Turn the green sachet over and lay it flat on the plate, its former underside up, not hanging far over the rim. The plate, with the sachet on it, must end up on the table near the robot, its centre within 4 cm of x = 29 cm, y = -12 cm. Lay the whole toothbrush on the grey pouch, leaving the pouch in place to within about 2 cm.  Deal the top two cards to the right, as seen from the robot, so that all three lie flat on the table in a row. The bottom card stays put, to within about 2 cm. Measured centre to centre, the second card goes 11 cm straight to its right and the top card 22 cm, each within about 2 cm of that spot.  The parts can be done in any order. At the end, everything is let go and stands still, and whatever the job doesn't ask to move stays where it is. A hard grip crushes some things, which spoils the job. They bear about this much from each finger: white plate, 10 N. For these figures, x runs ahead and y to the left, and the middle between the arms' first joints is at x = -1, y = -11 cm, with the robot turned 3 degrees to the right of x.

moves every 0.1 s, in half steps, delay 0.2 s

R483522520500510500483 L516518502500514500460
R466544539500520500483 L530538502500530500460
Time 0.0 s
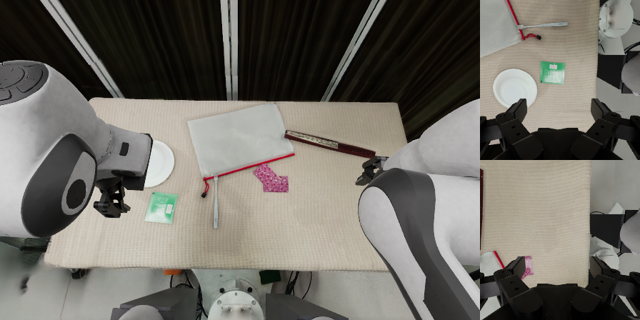C567 R572637281500600497493497400085e562550167 L447636289501600498494498400085e438550174

R442576566500530500487 L554570506501548501460
R432586579501538499500 L565586509503562500460
R427586583501540499500 L572592507501568499470
R429584582501540499500 L569590507501566499480
R432584582503540500500 L568588509501566499489
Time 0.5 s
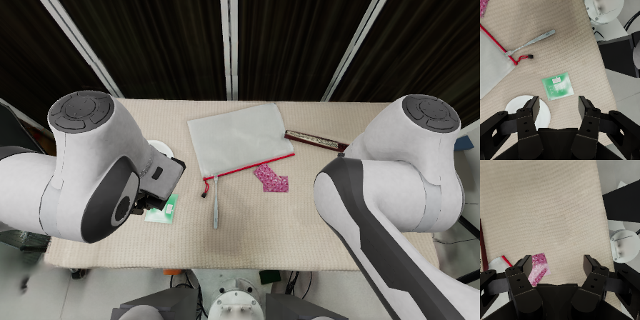C567 R557655297499600498464498407068e561544189 L461654290499600498448498415043e436547184

R433586583501538499500 L571590509501566499500
R433588580501538499500 L569590507501566499500
R433586583501540499500 L569590510501566499500
R434584582501540499500 L565586509501564499500
R433584580500538497500 L565582512501562499500
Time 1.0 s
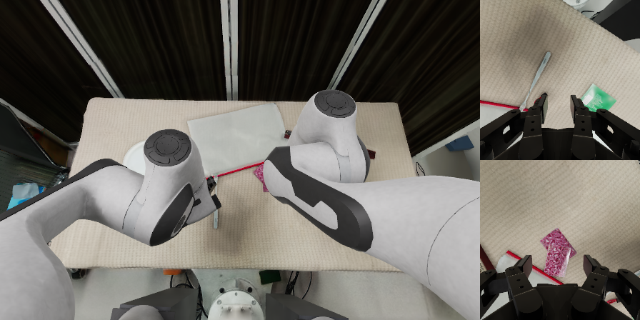C567 R540678317499600500432499427068e561547223 L479677291499600499407499463032e440543207

R446564565500528497500 L548558509501544499500
R463546548501520499500 L532540507500528500500
R487516521501510499500 L513514504500514500500
R499504507 L503504503
L500500500
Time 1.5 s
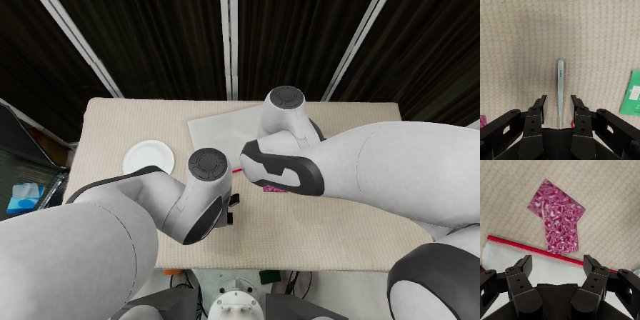C567 R528693331499600500417499444068e560556246 L490691292500600500400500498032e450544224

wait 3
R509514480499492501500 L497522500
R519530459497486503500 L493546499
R521544453499486504500 L493558501
R516546465501488504500 L497550503
R504536484500494503500 L500528506
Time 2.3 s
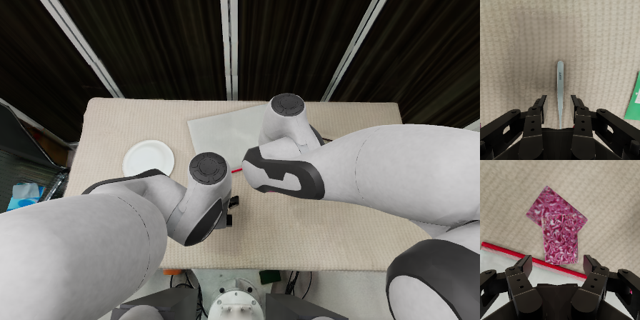C567 R530698326499600498421498439068e560557246 L489697292500600500400500499032e452546229

R500532497 L501522504
R500520506 L500516503
R500516503 L500514503
R499514501 L500506503500500500468
R499512501 L500502503500500500468
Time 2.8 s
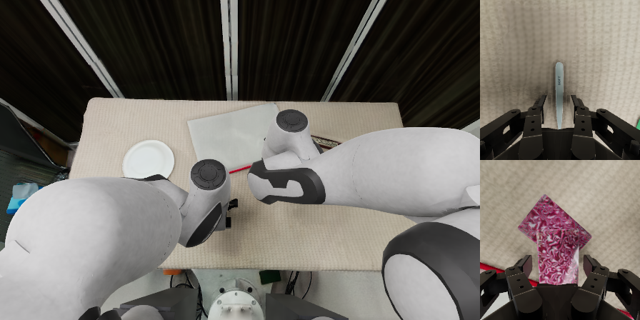C567 R532705322498600498423497436068e561559249 L489704292500600500400500499032e456549236

R499508501 L500502503500500500472
R499504501 L501502501500500500481
R499502501501500501481 L501476501500500500489
R499502501501498501481 L501450501500500500489
R497502500500498500485 L499432499500500500489
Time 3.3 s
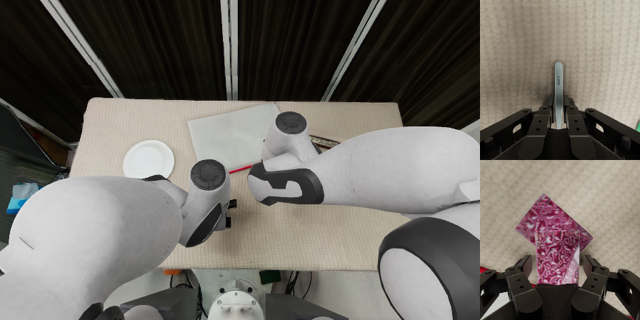C567 R532707322498600498423497436066e561560250 L489704292500600500400500499011e456549235

R492506494500500500494 L497436494
R499502493500500500495 L497472494
R503496492499500501495 L500494497
R506486483499500501495 L501504499
R506476477
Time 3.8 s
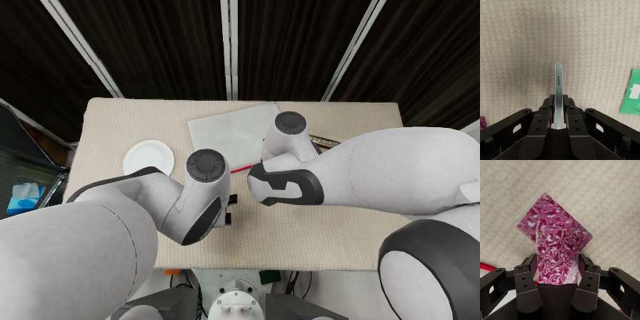C567 R532706323498600499423498436054e561559249 L489691292500600501400500499011e450544224

R506468480
R504468482
R503482492
R503494494
hold
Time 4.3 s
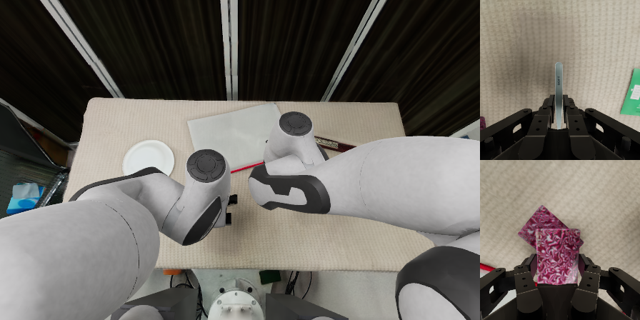C567 R533700319498600499423498436054e561555244 L489692292500600501400500499011e450545225

hold
hold
hold
hold
hold
hold
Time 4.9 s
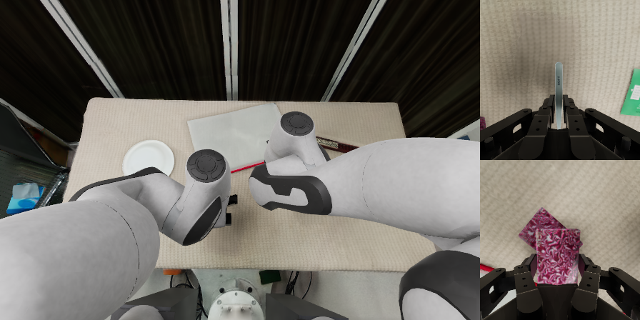C567 R533700318498600499424497436054e562555243 L489692292500600500400500499011e450545226

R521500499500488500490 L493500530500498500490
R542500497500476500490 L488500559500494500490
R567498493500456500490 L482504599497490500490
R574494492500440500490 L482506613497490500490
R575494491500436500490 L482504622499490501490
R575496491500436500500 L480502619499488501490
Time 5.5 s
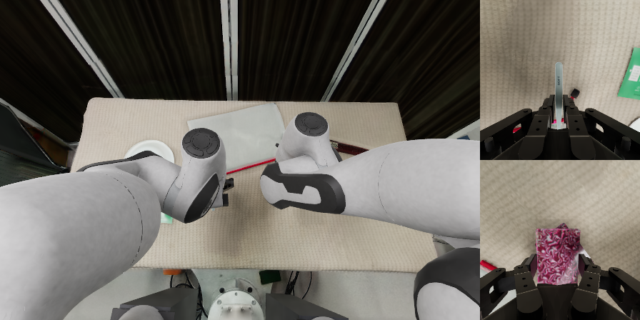C567 R542700317498600498443497418051e565554242 L486691306501600500400501493011e452547232

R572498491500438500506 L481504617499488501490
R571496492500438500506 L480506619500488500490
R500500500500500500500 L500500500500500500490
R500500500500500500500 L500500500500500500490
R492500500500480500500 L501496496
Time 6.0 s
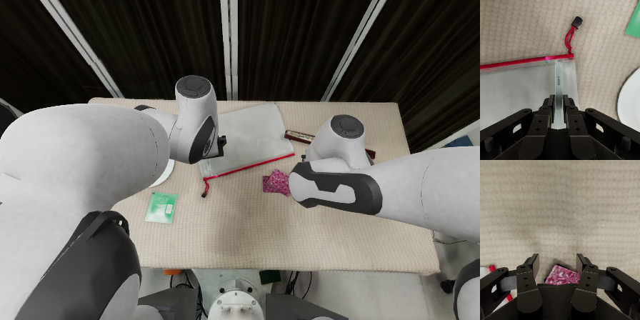C567 R560700316498600497490497401050e572553240 L481692335500600500401500484011e455554249

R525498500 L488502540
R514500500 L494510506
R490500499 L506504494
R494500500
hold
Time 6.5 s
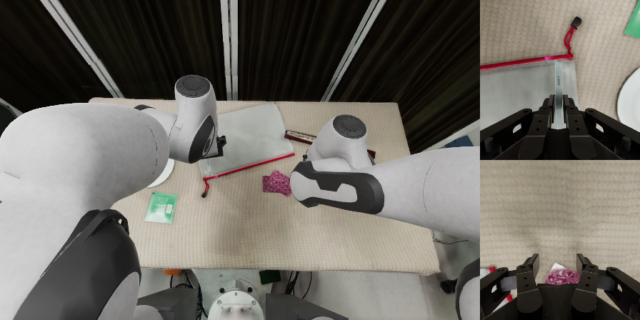C567 R560700316498600497494497400050e573553240 L481691334501600500401501483011e455554249

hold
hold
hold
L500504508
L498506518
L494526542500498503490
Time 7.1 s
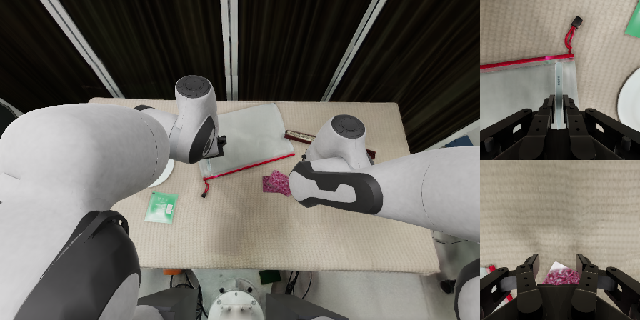C567 R560700316498600497494497400050e572553240 L481692335501600500401501483011e455555250

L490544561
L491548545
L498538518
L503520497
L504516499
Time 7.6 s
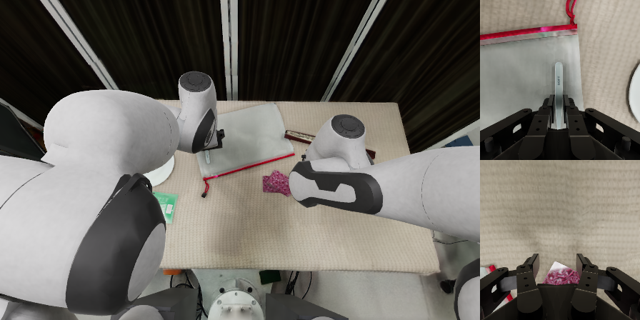C567 R560700316498600497494497400050e572553240 L479701344499600500402499482011e457562259

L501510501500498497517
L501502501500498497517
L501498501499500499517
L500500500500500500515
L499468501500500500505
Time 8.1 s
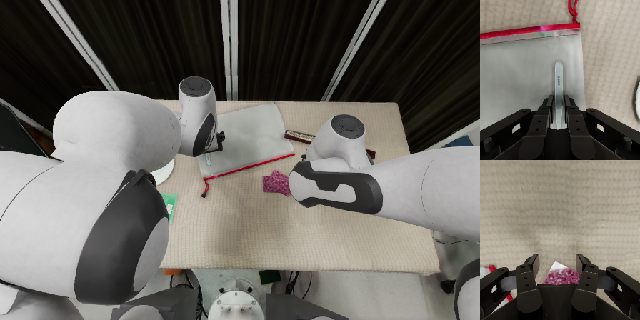C567 R560700316498600497494497400050e572553240 L480703344500600500402500482018e457562260

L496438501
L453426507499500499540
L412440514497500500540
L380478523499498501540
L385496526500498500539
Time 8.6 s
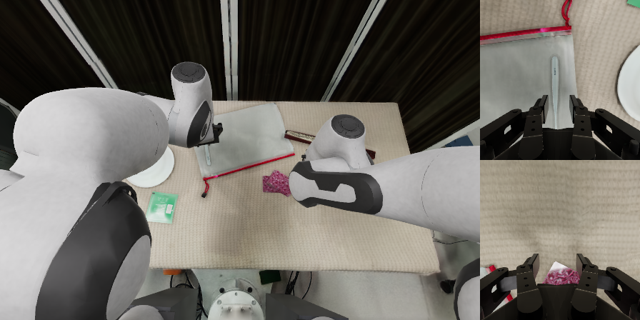C567 R560700316498600497494497400050e572553240 L474692346500600500402500482034e454558255

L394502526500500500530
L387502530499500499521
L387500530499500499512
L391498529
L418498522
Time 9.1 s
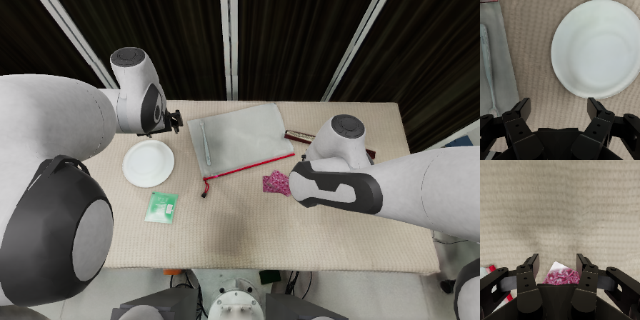C567 R560700316498600497494497400050e572553240 L442690353499600500402499480077e445558257

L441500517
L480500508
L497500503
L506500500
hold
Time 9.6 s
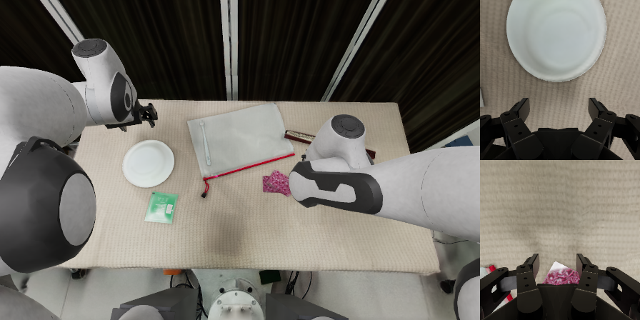C567 R560700316498600497494497400050e572553240 L425690357499600500402499480078e439561260

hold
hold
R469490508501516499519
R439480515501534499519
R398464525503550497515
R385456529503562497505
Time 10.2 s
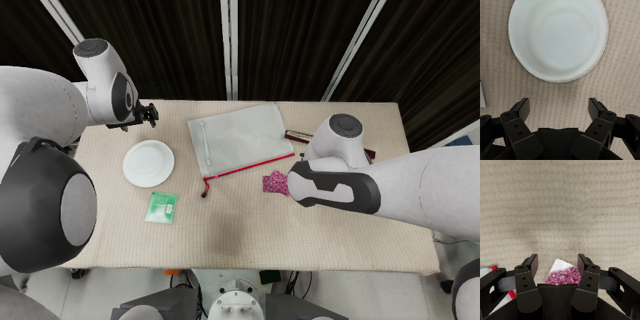C567 R556699317498600498485498401058e571553240 L426690357500600500402500480078e439561261

R409464525503548497500
R439478515500534497500
R486494506499518499500
hold
hold
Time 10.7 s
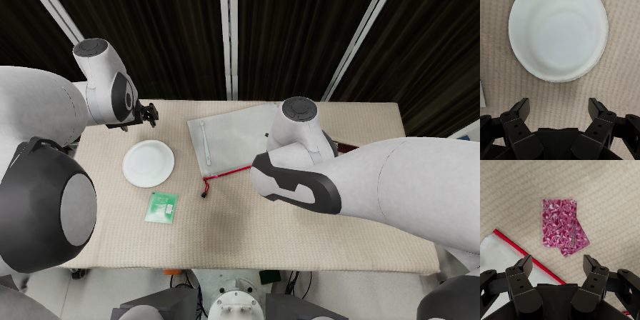C567 R534691323501600500446500416068e563552239 L426690357500600500402500480078e439561261

hold
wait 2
R516520490500502503500
R528542480499506504500
R531558480499506504500
R521556487499504501500
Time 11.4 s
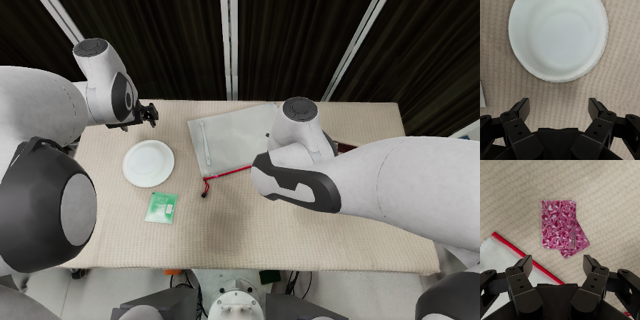C567 R536693321500600499445499417068e563553240 L426690357500600500402500480078e439561261

R509538497
R503528500
R497518503
R499516501
R500512503
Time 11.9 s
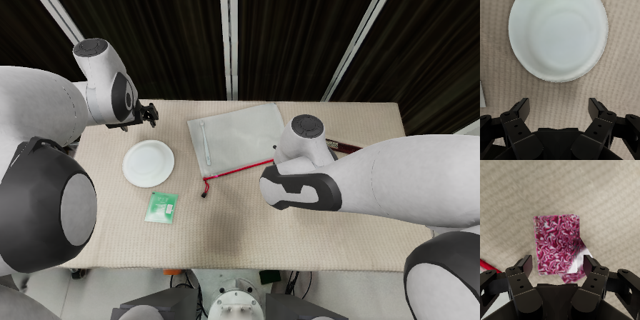C567 R540704319498600498443498418068e565557246 L426690357500600500402500480078e439561261

R503512503
R500508503
R500504503
R499500501500500500482
R499500501500500500482
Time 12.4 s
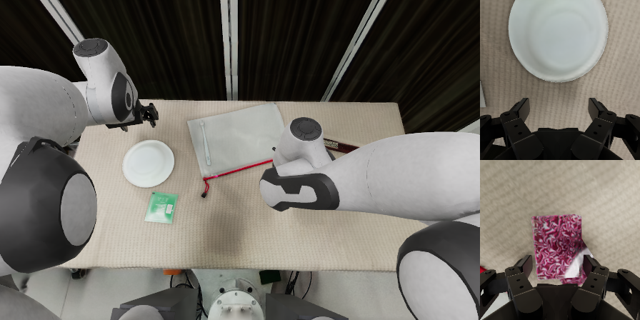C567 R540707319498600498442498418068e565558248 L426690357500600500402500480078e439561261

R497502500500500500485
R496504493499500501495
R499490496499500501495
R499476496499500501495
R500464497
